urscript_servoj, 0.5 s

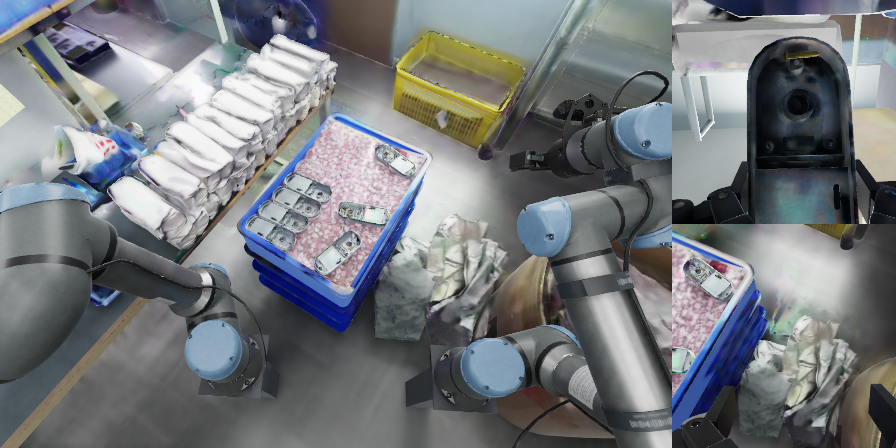R joints -73 -55 -112 -76 82 15, 377 -369 424, 48 0 -88, -2 -100 -1, 87. L joints 23 -106 -103 -160 49 5, 187 652 324, 89 -43 12, 44 90 1, 66. Camera -136 39 1046, 49 2 -87, 6 -100 1
servoj([-1.2795, -0.9523, -1.9462, -1.3273, 1.4332, 0.2591]) # right
rq_move(1) # right
servoj([0.3970, -1.8540, -1.7894, -2.7958, 0.8603, 0.0885]) # left
rq_move(62) # left

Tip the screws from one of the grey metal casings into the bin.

servoj([0.3701, -2.0032, -1.8101, -2.9664, 0.8913, 0.3117]) # left
rq_move(149) # left
